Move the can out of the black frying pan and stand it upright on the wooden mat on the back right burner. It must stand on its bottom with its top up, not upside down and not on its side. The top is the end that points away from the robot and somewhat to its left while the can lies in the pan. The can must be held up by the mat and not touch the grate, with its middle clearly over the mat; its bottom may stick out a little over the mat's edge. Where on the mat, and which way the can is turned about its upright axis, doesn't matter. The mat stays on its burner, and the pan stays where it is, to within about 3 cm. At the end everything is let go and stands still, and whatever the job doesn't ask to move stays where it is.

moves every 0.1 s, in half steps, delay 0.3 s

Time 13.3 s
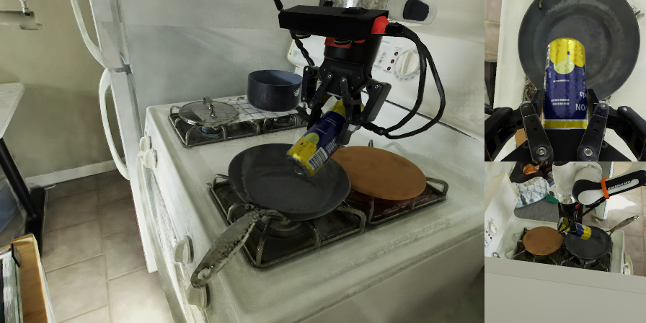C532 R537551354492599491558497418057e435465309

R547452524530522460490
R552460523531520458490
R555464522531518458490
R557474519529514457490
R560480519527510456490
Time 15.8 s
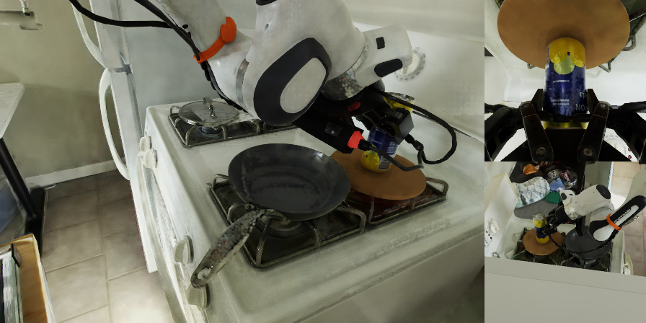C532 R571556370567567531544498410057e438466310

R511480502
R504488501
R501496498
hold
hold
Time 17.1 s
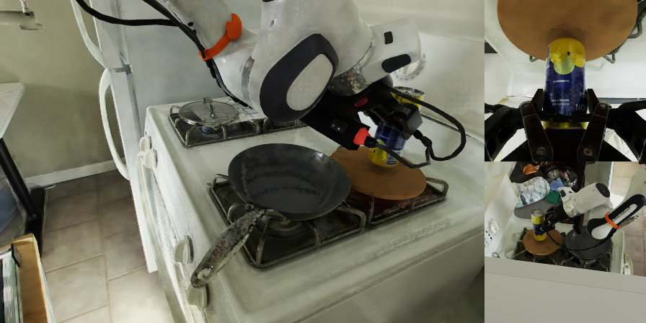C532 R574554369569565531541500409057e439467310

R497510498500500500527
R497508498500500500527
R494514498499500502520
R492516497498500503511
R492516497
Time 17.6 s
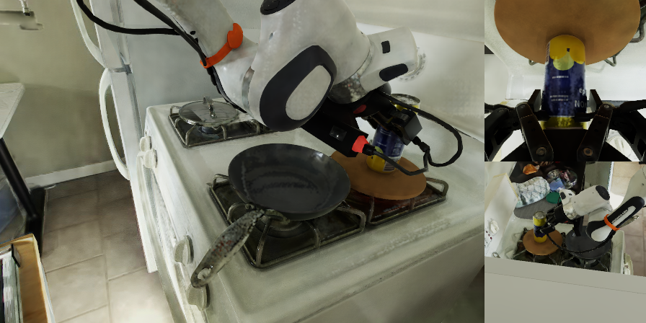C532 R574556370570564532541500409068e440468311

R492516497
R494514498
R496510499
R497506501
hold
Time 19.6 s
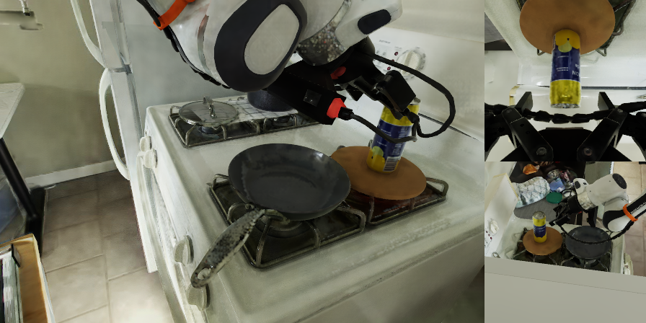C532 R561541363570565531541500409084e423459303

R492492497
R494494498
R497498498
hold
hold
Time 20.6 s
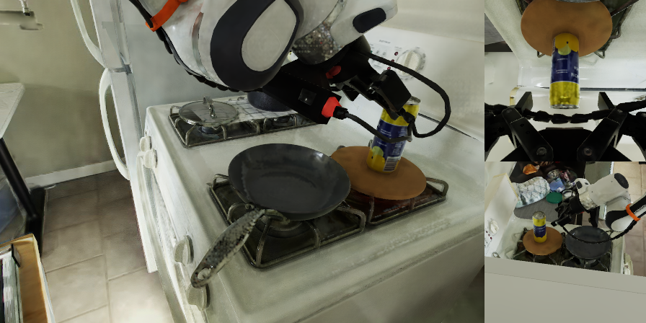C532 R559541363569565531541499409084e422458302

hold
hold
hold
hold
hold
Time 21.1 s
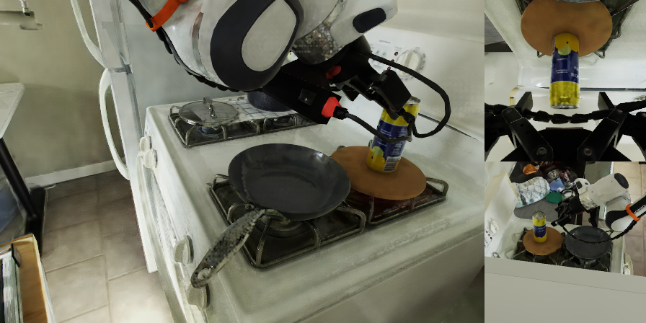C532 R559541363569565531541499409084e422458302

hold
hold
hold
hold
hold
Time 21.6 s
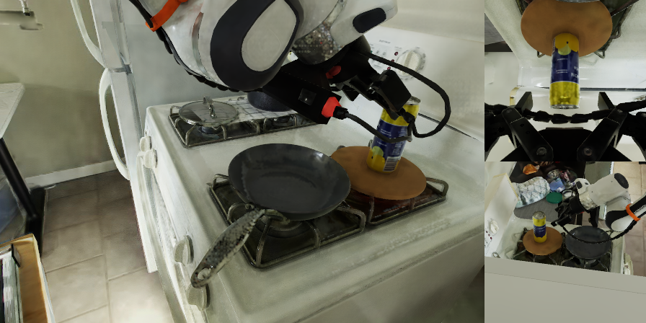C532 R559541363569565531541499409084e422458302

done
